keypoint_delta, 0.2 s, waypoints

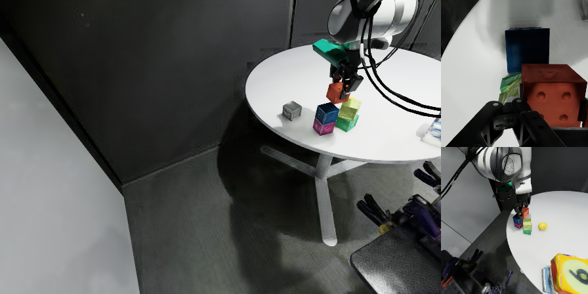R 367 465 695, -1 100 2, -21 -2 98, 49. Camera 614, -8 70 71, 99 11 0

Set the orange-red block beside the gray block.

R478493544497500535509502455
